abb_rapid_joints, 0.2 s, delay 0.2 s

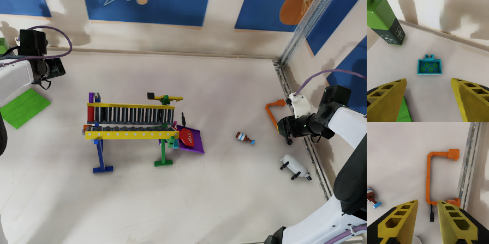R joints -28 103 67 -28 -16 -36, 386 -463 53, 48 5 -88, 20 -98 6, 34. L joints 0 139 110 -19 -16 -17, 622 358 42, 64 29 -71, 41 -91 -1, 79. Camera -1 -2 699, 53 -14 -84, -8 -99 12
T_ROB_R: MoveAbsJ [-28.0,103.3,66.9,-28.4,-15.9,-36.3], vmax, fine, tool0;
T_ROB_R: g_MoveTo 34.2;
T_ROB_L: MoveAbsJ [0.5,139.0,109.9,-18.8,-16.3,-16.5], vmax, fine, tool0;
T_ROB_L: g_MoveTo 79.3;

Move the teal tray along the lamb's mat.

T_ROB_R: MoveAbsJ [-28.0,103.3,66.8,-28.4,-15.9,-36.2], vmax, fine, tool0;
T_ROB_R: g_MoveTo 34.8;
T_ROB_L: MoveAbsJ [0.9,143.3,114.8,-19.0,-15.9,-16.0], vmax, fine, tool0;
T_ROB_L: g_MoveTo 79.9;
